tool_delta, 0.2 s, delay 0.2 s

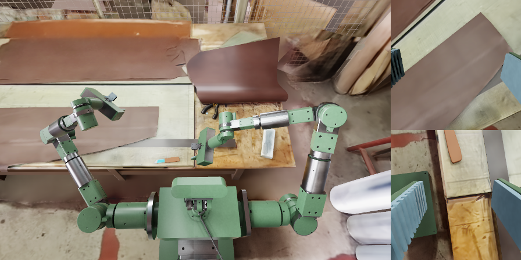R 2 973 413, -42 90 14, 11 -10 99, 55. L -358 804 571, 3 83 56, 79 33 -52, 86. Camera 1136, 0 88 48, 100 0 0

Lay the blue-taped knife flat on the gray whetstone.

R566487592516488485491 L500500500500500500500
